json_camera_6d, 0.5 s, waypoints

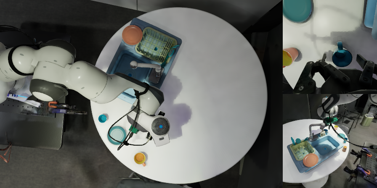R 64 155 1463, -2 9 100, 47 -88 9, 84. Camera 1516, 0 -7 -100
{"arm": {"position": [0.064, 0.155, 1.463], "rotation": [-0.881, -0.472, 0.020, 0.472, -0.877, 0.089], "gripper": 0.084}}

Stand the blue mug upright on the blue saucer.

{"arm": {"position": [0.072, 0.156, 1.477], "rotation": [-0.875, -0.484, 0.034, 0.485, -0.872, 0.065], "gripper": 0.084}}
